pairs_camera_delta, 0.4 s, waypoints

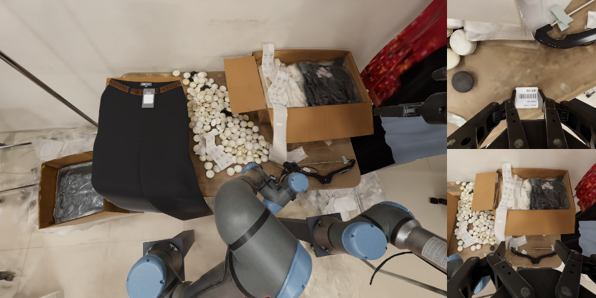R 498 -116 570, -11 -16 98, 99 -10 10, 88. L 296 182 1033, 1 17 99, 91 40 -8, 41. Camera 1032, 6 -32 -95

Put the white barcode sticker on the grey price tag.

L: position x=-8 y=-13 z=-47 rotation rx=+0.0 ry=-0.1 rz=-0.4 grip=-11
